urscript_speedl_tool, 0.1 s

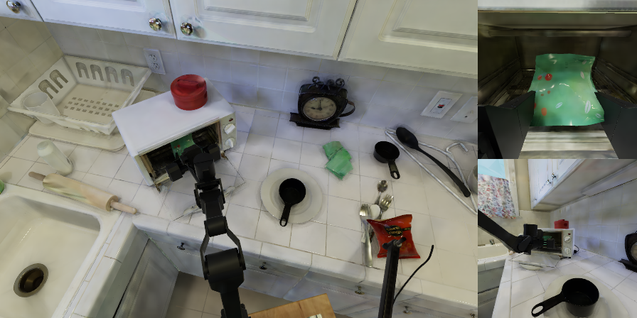R -190 711 542, -52 15 84, 85 0 52, 62. Camera 820, -1 82 58, 100 1 0

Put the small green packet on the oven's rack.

speedl(in_tool([-0.019, -0.009, 0.127, 0.00, 0.00, 0.00]), a=5)
rq_move(85)
